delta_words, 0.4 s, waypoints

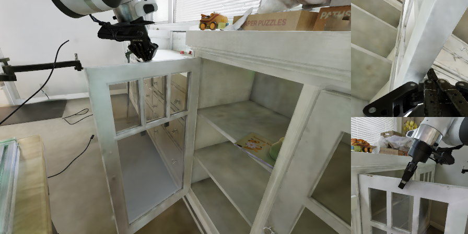R -97 115 668, 24 90 35, -84 1 55, 1. Camera 377, 1 45 89, 100 -2 0

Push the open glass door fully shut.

R right 49 near 64 tipaway 1 cw 2 open 1
